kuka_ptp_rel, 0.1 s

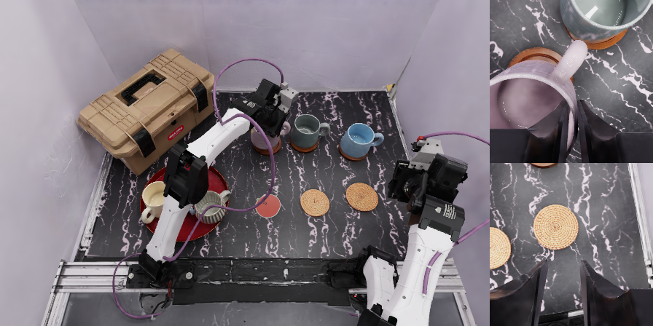R joints -26 41 56 -56 -11 -9, 191 -368 226, 75 -16 -64, -21 -98 0, 35. L joints -37 133 125 -42 9 2, 447 -63 128, 41 -51 -76, -69 -71 10, 7. Camera -172 28 947, 52 2 -86, 0 -100 -2

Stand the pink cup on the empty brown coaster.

R: GRIP(34.4)
L: PTP_REL {A1 -0.03, A2 0.65, A3 -1.05, A4 0.66, A5 -0.17, A6 -0.23}
L: GRIP(0.0)
